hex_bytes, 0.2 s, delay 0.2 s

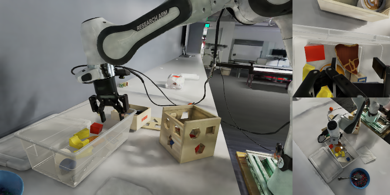R -102 283 619, 20 98 7, 95 -17 -27, 72. Camera 357, 2 29 96, 100 -8 0

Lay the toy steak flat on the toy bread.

7F57FC84D7F28037F92D1
